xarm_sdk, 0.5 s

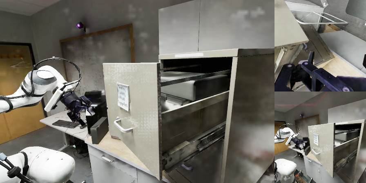R 213 -16 473, 16 -67 -72, -20 70 -69, 87. Camera -171 -572 756, 81 54 -23, 55 -83 -5
arm.set_servo_cartesian([213.2, -16.2, 473.5, -136.4, -1.1, -165.3])
arm.set_gripper_position(846)

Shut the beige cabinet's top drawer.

arm.set_servo_cartesian([179.2, -77.3, 504.6, -134.9, 0.0, -164.4])
arm.set_gripper_position(850)
